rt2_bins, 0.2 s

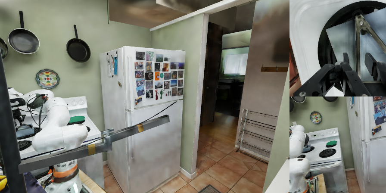R -58 826 94, 10 20 -97, 87 -50 -1, 34. Camera -257 -764 587, 77 60 -20, 62 -79 0

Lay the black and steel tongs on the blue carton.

0 124 115 158 129 127 128 155
